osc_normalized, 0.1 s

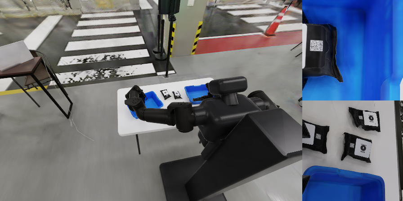R 393 -96 160, 63 26 -73, 19 -97 -18, 53. L 486 433 12, 10 14 -99, 33 -94 -10, 71. Camera -338 451 1059, 65 -12 -75, -18 -98 0

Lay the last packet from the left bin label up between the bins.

[0.000, 0.000, 0.000, 0.000, 0.000, 0.000, -0.01, -0.002, 0.001, 0.005, 0.000, 0.000, 0.000, -0.03]
